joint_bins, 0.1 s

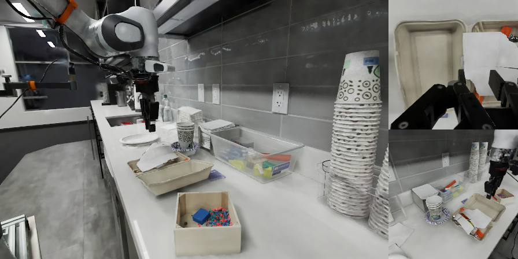R joints -11 -16 18 -141 6 126 16, 443 59 195, 0 0 -100, 24 97 0, 37. Camera 124 -522 341, 64 73 -24, 75 -67 -3

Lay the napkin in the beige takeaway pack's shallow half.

128 128 128 128 128 128 128 103
